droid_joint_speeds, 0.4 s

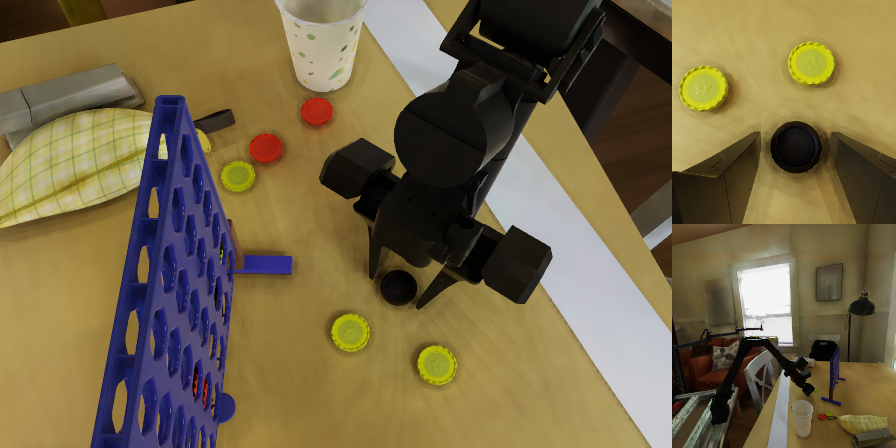R joints 13 120 67 -4 0 0, 466 104 15, 53 12 -84, 22 -97 0, 43. Camera 645 225 532, -30 -34 -89, -75 67 0

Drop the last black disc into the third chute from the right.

[0.00, 0.02, 0.01, 0.01, 0.00, 0.00, 0.50]
